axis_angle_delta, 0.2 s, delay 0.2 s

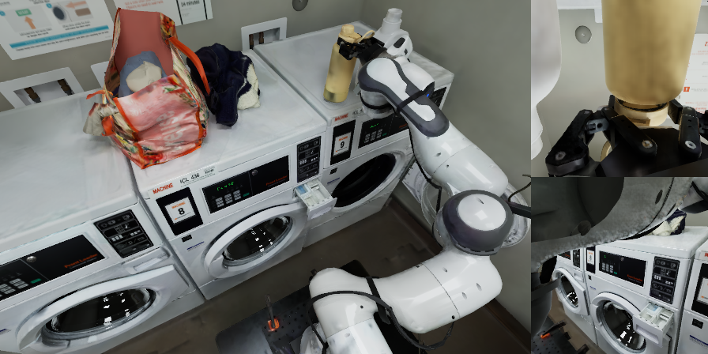R 684 -464 241, 100 -2 3, 2 100 2, 69. Camera -5 204 642, 56 -29 -78, -46 -89 0

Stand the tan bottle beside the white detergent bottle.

position: 0.2 0.3 -1.1; rotation: -0.73 -0.62 0.29 0.9; gripper: 3.0
